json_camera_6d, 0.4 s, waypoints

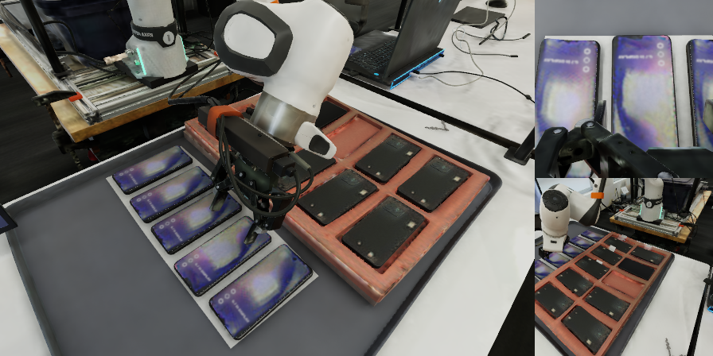R -60 79 500, -43 86 28, -68 -51 52, 86. Camera 466, 2 -72 -69
{"arm": {"position": [-0.060, 0.079, 0.500], "rotation": [-0.595, -0.032, -0.803, -0.679, -0.514, 0.524], "gripper": 0.086}}

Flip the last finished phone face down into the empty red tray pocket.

{"arm": {"position": [-0.073, 0.113, 0.512], "rotation": [-0.592, -0.039, -0.805, -0.678, -0.516, 0.524], "gripper": 0.086}}
